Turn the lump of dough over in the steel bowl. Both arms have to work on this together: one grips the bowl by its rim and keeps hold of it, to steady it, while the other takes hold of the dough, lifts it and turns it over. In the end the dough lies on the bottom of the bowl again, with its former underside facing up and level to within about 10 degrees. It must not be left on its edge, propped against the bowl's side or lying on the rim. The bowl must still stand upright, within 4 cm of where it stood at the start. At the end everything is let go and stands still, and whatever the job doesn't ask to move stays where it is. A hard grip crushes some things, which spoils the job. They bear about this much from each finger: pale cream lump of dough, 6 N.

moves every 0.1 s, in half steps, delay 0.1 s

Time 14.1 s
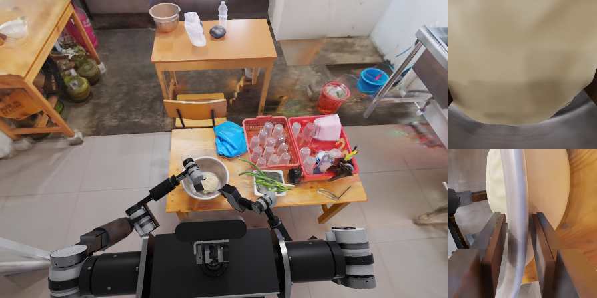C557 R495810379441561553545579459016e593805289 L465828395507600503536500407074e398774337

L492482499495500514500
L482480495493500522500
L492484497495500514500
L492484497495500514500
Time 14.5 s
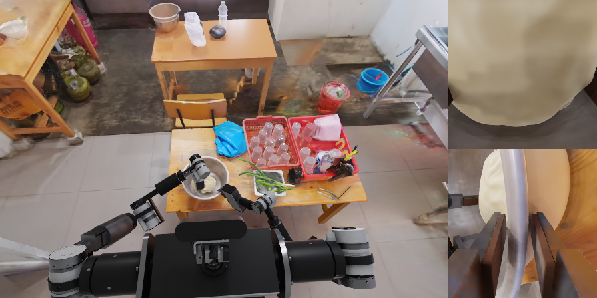C557 R495810379441561553545579459016e593805289 L462825394494600498536500407074e404768342

L484480495493500520500
L492486499497500512500
L492486499497500510500
L486480495495500516500
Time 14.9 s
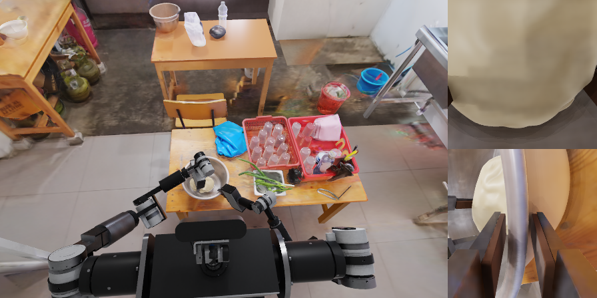C557 R495810379441561553545579459016e593805289 L460822393483598494536500407074e409763344

L492484497497500510500
L492484499495500510500
L486478497493500516500
L492484497497502510500
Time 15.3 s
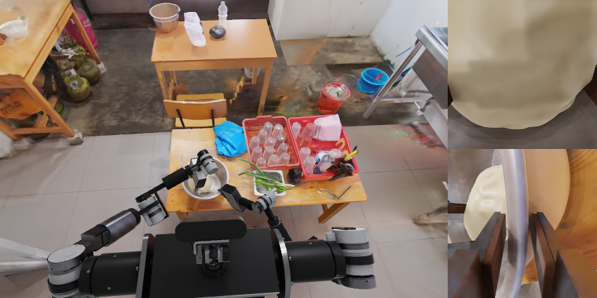C557 R495810379441561553545579459016e593805289 L457818392474596490536500407074e412759346

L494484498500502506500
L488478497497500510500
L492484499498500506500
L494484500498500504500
